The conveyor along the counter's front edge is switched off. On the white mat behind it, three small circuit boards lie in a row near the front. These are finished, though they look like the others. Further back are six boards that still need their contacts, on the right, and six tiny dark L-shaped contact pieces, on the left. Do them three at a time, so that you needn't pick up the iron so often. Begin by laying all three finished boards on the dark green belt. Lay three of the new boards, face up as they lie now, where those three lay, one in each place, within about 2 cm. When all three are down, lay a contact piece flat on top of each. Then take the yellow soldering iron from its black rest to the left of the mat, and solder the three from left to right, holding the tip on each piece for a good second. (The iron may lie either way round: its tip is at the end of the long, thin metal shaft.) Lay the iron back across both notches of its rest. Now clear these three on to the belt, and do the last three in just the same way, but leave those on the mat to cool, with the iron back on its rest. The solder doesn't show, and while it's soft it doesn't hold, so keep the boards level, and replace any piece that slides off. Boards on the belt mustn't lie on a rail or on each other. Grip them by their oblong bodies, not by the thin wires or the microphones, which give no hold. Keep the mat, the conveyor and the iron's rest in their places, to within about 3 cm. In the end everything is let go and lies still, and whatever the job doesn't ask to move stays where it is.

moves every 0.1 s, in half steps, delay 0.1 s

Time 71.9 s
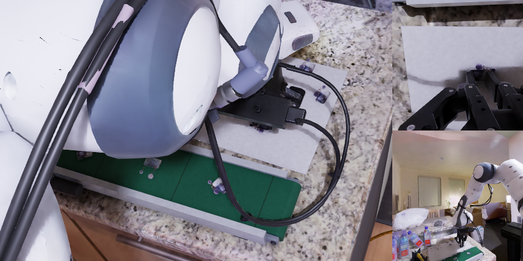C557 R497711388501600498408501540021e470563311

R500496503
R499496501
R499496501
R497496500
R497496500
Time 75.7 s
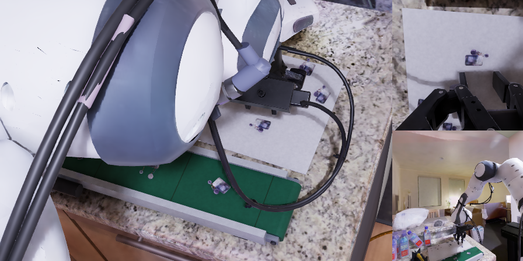C557 R497705393500600501406499534039e470562309

R514508599496480499500
R517520593496482499500
R518528595494482497500
R518530589494482497500
R517528579494484497500
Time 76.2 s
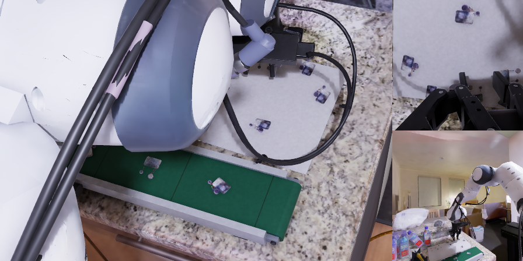C557 R498702407499600502403499524039e471567314

R515532569496486499500
R517534559496488499500
R517536551496490499500
R515532538494494497500
R514534528496494496500
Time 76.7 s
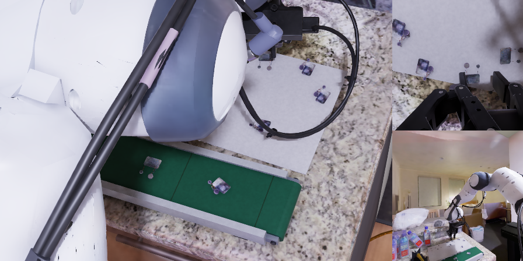C557 R499704417499600501401499517039e472574319

R511536520497496497500
R510534516497496497500
R508532514
R510530513
R510528513
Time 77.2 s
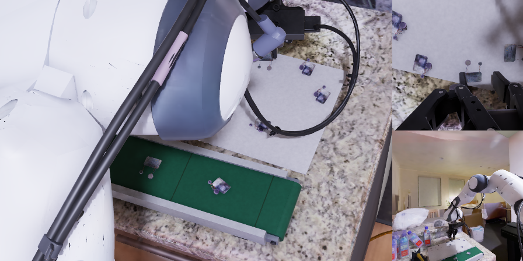C557 R499707418499600500401499516039e473577321

R510526513
R511526514
R511526514
R511528514
R510528513
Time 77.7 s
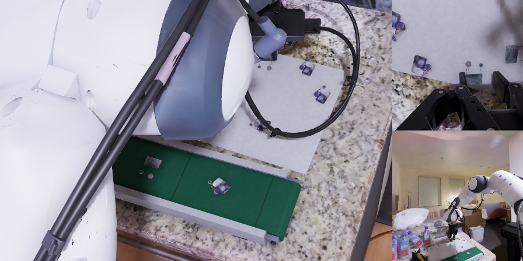C557 R499709418499600500401499516039e473578322

R510526513
R511524514
R511520514
R511520514
R510518513
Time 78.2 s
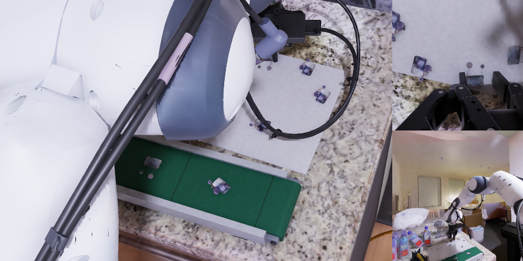C557 R500710419500600500401500515039e473579323

R507514510
R504508507
R501502504
hold
hold
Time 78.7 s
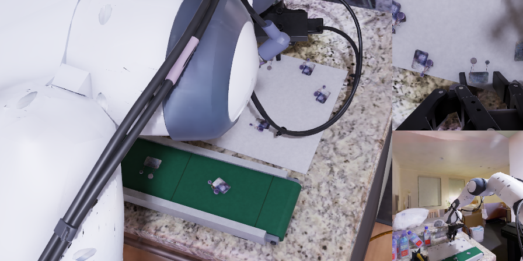C557 R500712420501600500401501514039e474581324

hold
R499502496
R499502496
R499502496
hold
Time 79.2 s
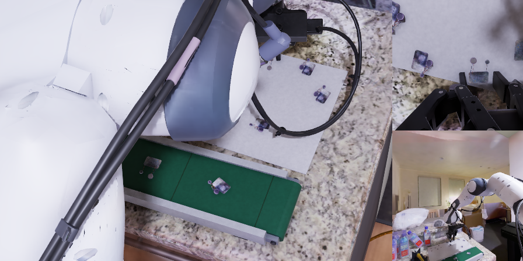C557 R500712420501600500401501515039e474581324

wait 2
R499500496499500501461
R499498496499500501461
R501498496497500500465
R500500494497500500475
R500500494497500500479
